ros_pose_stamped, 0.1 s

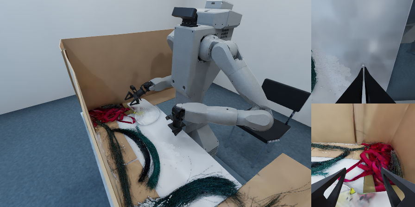R 444 -246 133, 93 1 -37, 1 -100 0, 89. L 308 192 50, -2 -3 -100, -100 6 2, 4. Camera 850 728 821, -47 -68 -56, -82 57 0
right_pose: {position: {x: 0.4435, y: -0.2464, z: 0.1332}, orientation: {x: -0.829, y: -0.001, z: -0.559, w: 0.003}}
right_gripper: {position: 0.0889}
left_pose: {position: {x: 0.3084, y: 0.1924, z: 0.0499}, orientation: {x: 0.684, y: -0.729, z: 0.006, w: 0.018}}
left_gripper: {position: 0.0037}

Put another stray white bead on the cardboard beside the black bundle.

right_pose: {position: {x: 0.4434, y: -0.2464, z: 0.1331}, orientation: {x: -0.829, y: -0.001, z: -0.559, w: 0.003}}
right_gripper: {position: 0.0888}
left_pose: {position: {x: 0.3547, y: 0.1832, z: 0.0723}, orientation: {x: 0.655, y: -0.755, z: 0.010, w: 0.012}}
left_gripper: {position: 0.0000}
